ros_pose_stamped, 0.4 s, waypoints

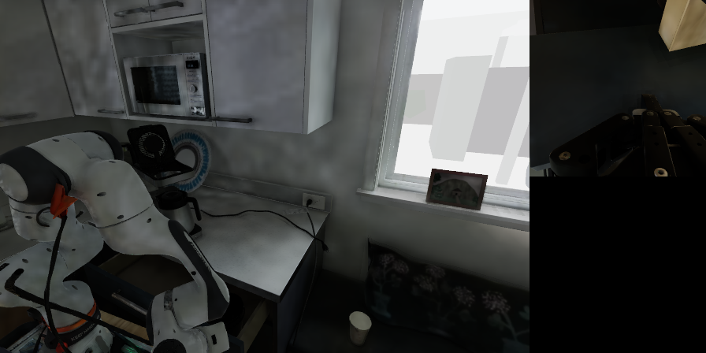R 153 -340 122, 62 22 -75, 0 96 28, 0. Camera -299 -721 885, 86 35 -37, 37 -93 -2
pose: {position: {x: 0.1526, y: -0.3403, z: 0.1216}, orientation: {x: 0.045, y: 0.936, z: 0.134, w: 0.323}}
gripper: {position: 0.0000}

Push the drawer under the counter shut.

pose: {position: {x: 0.2263, y: -0.3524, z: 0.1106}, orientation: {x: 0.043, y: 0.925, z: 0.139, w: 0.351}}
